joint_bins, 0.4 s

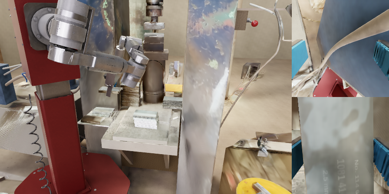R joints 161 -106 14 56 -104 74 -66, 306 75 145, -5 40 -91, 73 64 24, 69. L joints -46 19 121 122 29 137 -120, 255 454 475, 55 -4 -83, 47 -81 35, 74. Camera -160 -951 550, 52 77 -37, 83 -56 0

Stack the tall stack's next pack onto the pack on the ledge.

113 113 53 128 147 80 166 96 128 128 128 128 128 128 128 255
